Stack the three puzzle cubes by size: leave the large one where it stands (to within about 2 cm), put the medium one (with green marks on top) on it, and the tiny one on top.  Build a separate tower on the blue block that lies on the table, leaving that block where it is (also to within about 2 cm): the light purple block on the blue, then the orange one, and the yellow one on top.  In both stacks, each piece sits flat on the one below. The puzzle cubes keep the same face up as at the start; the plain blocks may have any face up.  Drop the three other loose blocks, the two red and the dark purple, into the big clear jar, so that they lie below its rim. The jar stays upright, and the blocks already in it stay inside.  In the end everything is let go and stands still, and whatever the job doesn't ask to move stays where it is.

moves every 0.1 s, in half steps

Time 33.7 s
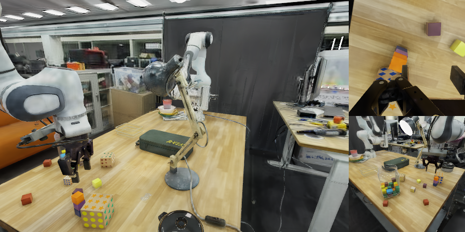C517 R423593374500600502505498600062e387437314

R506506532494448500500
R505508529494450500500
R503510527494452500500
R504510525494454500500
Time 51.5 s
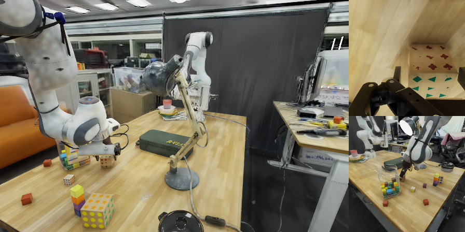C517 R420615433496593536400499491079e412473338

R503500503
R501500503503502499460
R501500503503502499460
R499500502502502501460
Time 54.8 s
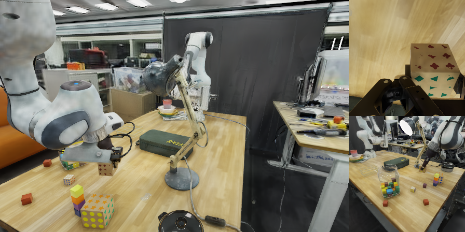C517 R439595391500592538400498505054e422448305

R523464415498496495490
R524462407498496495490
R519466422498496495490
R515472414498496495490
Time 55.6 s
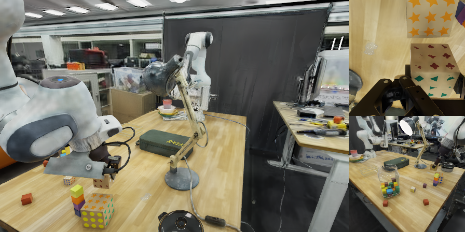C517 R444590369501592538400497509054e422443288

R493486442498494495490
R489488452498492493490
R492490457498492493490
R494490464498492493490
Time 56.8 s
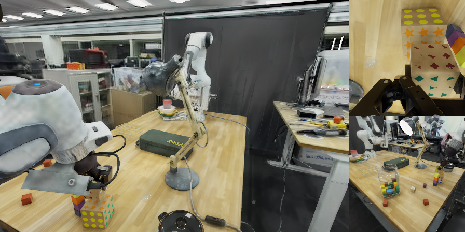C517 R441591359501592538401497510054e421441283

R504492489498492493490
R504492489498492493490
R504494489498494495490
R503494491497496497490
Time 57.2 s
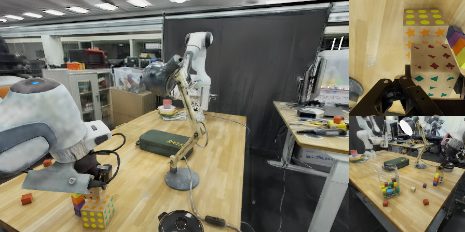C517 R442591359502593538400499508054e420441283

R503496492
R501500496
R499502497
R497502501
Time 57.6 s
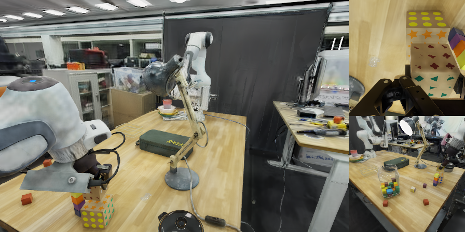C517 R442590358503593537400500507054e419440283

R497502503
R497502503
hold
hold
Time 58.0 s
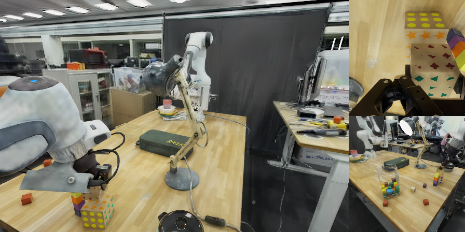C517 R442590358502593537400500507054e419440283

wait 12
R499522502
R502542501
R501546503
R502542507
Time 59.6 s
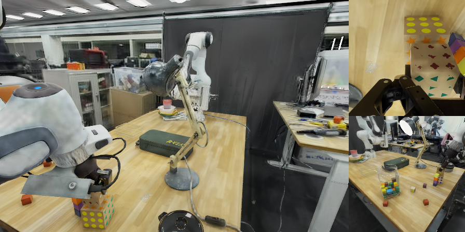C517 R442595357501593536400498508054e422442286

R502528505
R505516504
R508508501504500495490
R508504501504500495490
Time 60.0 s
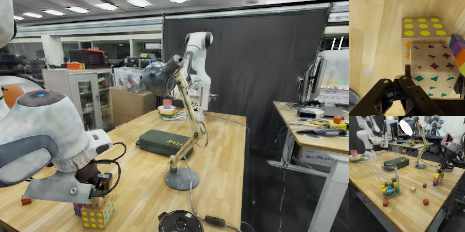C517 R441597358501593536400498508054e424444288

R508502501502498494490
R506502500
R504502499
hold
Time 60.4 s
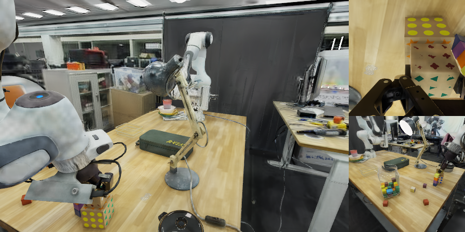C517 R442597358502593537400499507054e424445289

R501500498501500498520
R499500497500500500520
R499500497500500500520
R497500497500500500514
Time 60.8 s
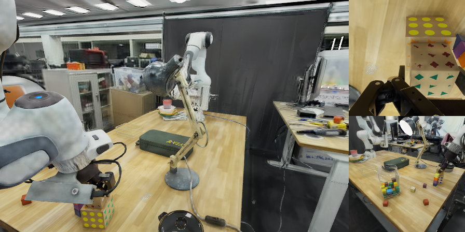C517 R442597358503593537400500507071e424445289

R497500497500500500505
hold
hold
hold
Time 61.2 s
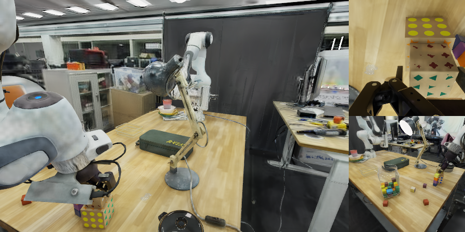C517 R442597358503593537400500507074e424444288

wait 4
R502486494
R500472489
R500442477
R498418463
R496414458
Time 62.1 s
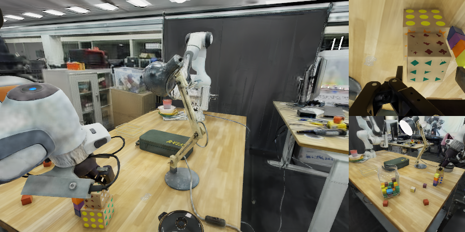C517 R441590358501591541400499506074e422442282

R492420455490504499500
R472448484484504499500
R453470513479504499500
R453488524479502499500
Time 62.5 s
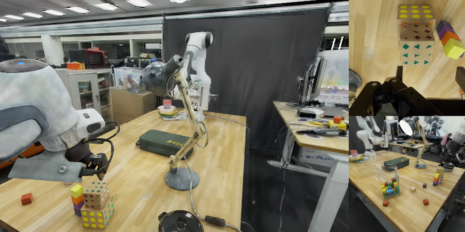C517 R437582358500592539400498506074e414436274

R451496538478504497492
R455502544478506497492
R451504555476506496494
R472500543480506495500
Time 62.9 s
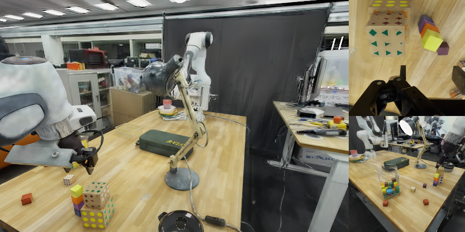C517 R427583366499595532400497505066e409434283

R476504545481506493500
R475512546479508495500
R464518555476508496500
R471510547482508496500
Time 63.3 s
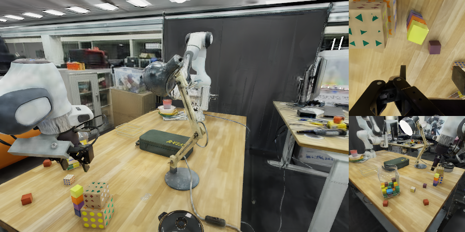C517 R420586372499597524400498506066e404434294

R467514552482506496500e486510552
R468522548480508497500e499518552
R465534551477508498500
R475530542484506499500
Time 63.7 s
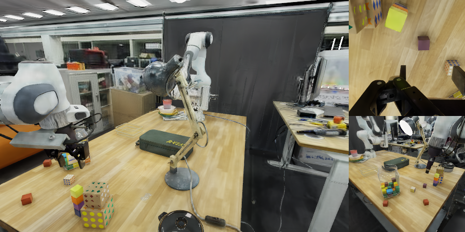C517 R412588379500599516400499507066e402436302

R471538547484506499500
R468546548483506500500
R461554556481506500500
R471542547485504499500
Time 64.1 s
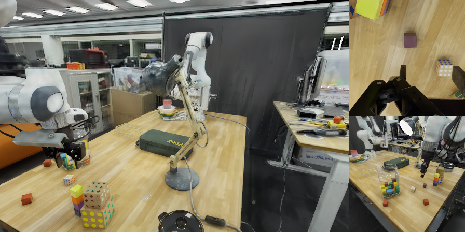C517 R405594385499600510400498508066e404440309

R470544551486504497500
R472544550486504497500
R471544551487506495500
R480536546489506496500
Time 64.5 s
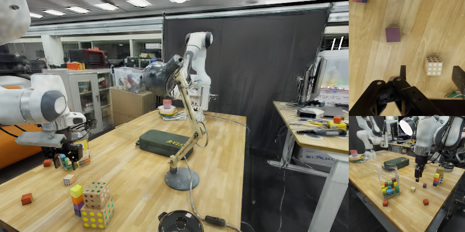C517 R398599391498600505400498508066e405445317

R486534540491506497500
R493530533493504495500
R498526529493504495500
R500524525494504494500
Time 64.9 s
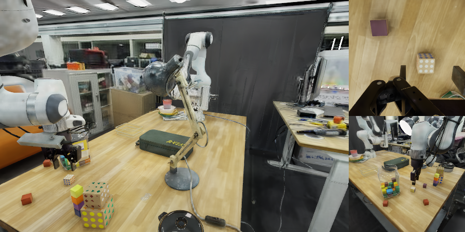C517 R394603395497600503400497508066e405449322

R500518523494504494500
R504514520494504494500
R507516517494504492500
R510516514496506492500
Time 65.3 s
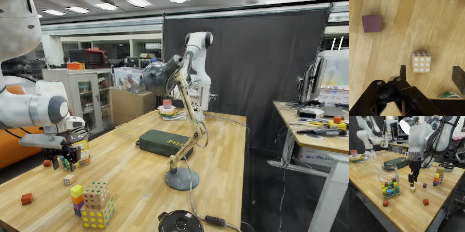C517 R392605397497600501400497508066e406451325

R511520512496506492500
R512516513496504492500
R513512511498504493500
R515506512498504493500
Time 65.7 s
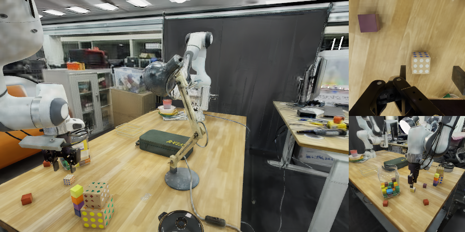C517 R391607398497600501400497509066e405453327

R516504510498504493500
R516502510498504493500
R516502508498504493500
R513502507498504495500
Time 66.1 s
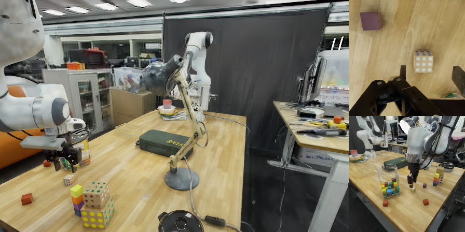C517 R392607399499600501400499509066e406453327

R508500503
hold
hold
hold
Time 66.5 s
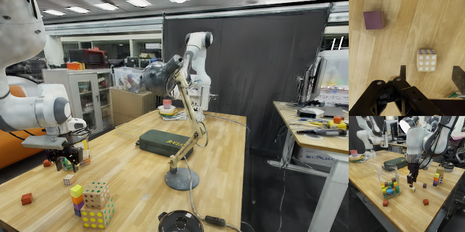C517 R393607399500600500401500511066e406454327

hold
R498520499
R496540499500496500500
R498554499
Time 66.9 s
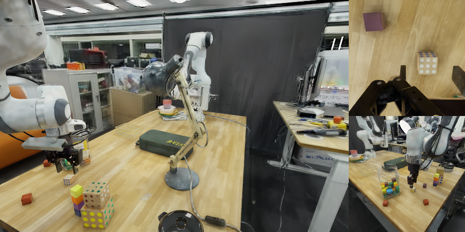C517 R393610398501600499400501510066e406455329

R497562503
R495554507
R497542509
R498524512
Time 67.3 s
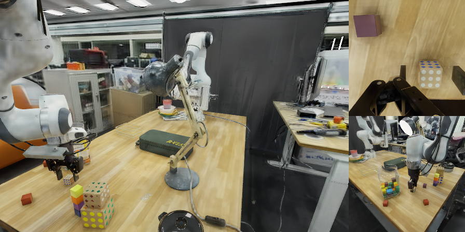C517 R393618397501600498400501509066e406460333

R498510512
R499502510
R499500508
R500500506
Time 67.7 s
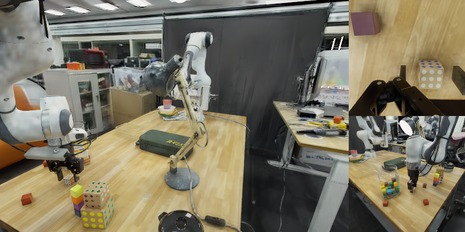C517 R393618398501600498400501509066e407461334

R498500506
R499500504503500503460
R497500501501500503460
R498500499501500503460
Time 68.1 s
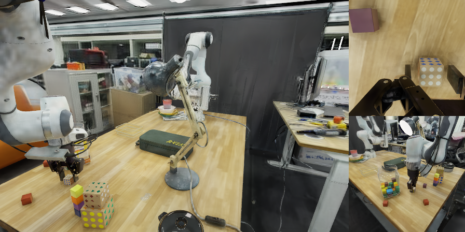C517 R393618399500600500400500509049e407461334

R499500497500500500460
R501500498500500500460
R501498496500500500465
R499498496500500500471
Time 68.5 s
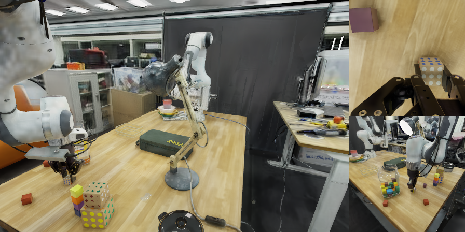C517 R393618399500600500400500509030e407461334

R499498496500500500471
R499498496500500500471
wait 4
R499484496
R499470496
R505448493
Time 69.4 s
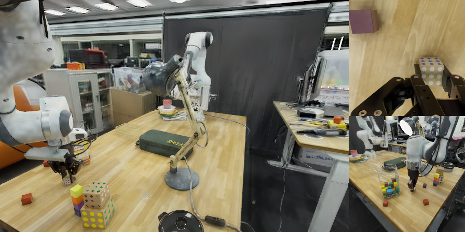C517 R393618399500600500400500509030e407460333

R507428492
R531414473
R554406449
R577404425
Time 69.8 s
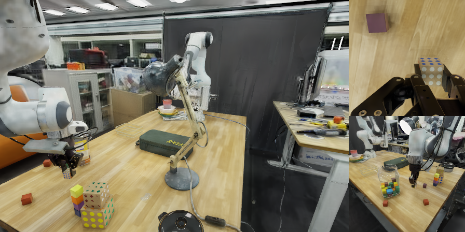C517 R397608397499600502400499510030e407453326

R591402409
R594400401494496498490
R592398401494496498490
R587398401494496498490
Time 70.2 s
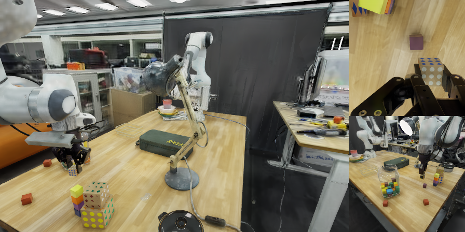C517 R411596385499600502401499510030e408443311

R586398401496496499490
R579412407497494497490
R573428413495494496490
R568442422495494496490
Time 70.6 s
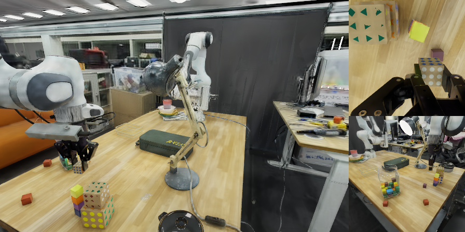C517 R424585372499600502401499510030e401434298

R565458429497496497490
R564468438496496499490
R559476446
R543482462
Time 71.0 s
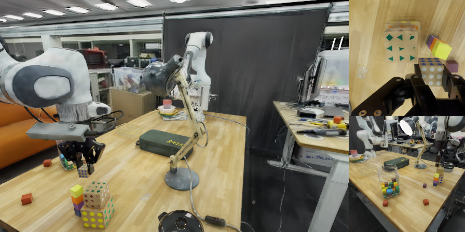C517 R434582363500600501400500510030e396431294

R533488471
R526494479
R526496481
R524496485
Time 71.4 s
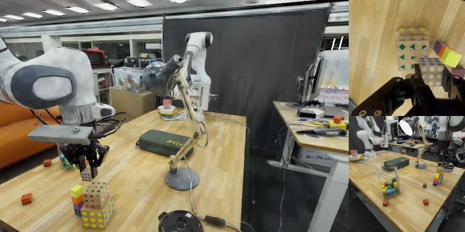C517 R438582359500600500400500510030e397431292

R524496487
R520496492
R519500494
R518504496
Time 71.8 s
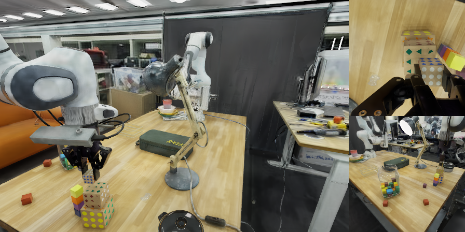C517 R440582357500600500401500510030e397431292

R518508496
R515508501499494502490
R509506505
R507504509e511504506
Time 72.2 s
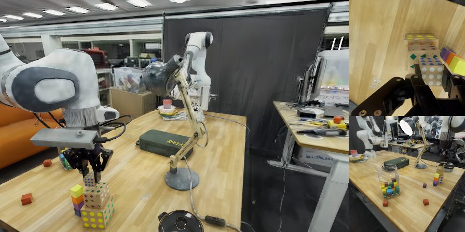C517 R441583355500600499400501510030e398432292

R506502513
R505500515
R502498518504496501490
R505498517
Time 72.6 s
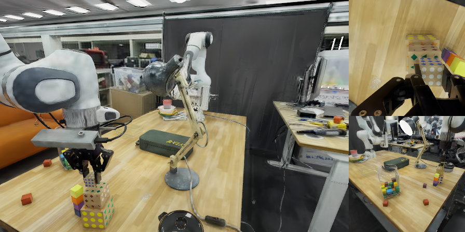C517 R442583356501600499400501508030e398432292

R504498512
R501500509
R500502506
hold
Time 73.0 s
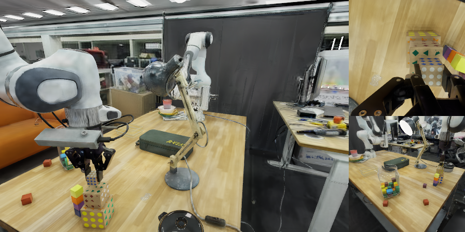C517 R442583357500600500400500508030e399432293

hold
hold
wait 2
R500508500
R502520501
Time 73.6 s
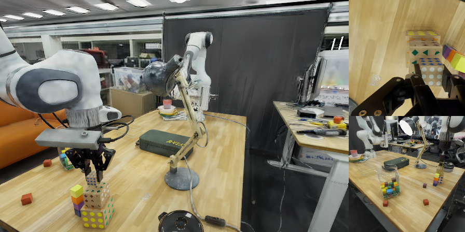C517 R442584357500600500400500508030e400432293

R502526501
R502530501
R502524501
R501514503
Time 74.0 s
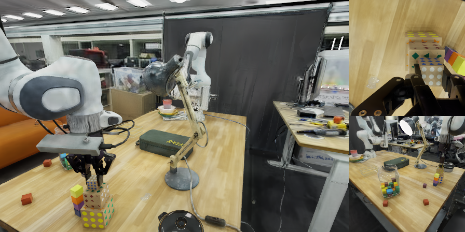C517 R442587357499600501400499507030e403434294

R501506503
hold
hold
hold
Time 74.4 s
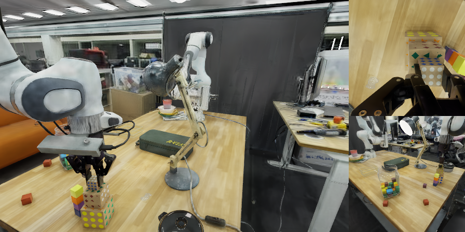C517 R442587357499600501400499507030e404434294

hold
hold
R503500499500500500520
R501500498500500500520
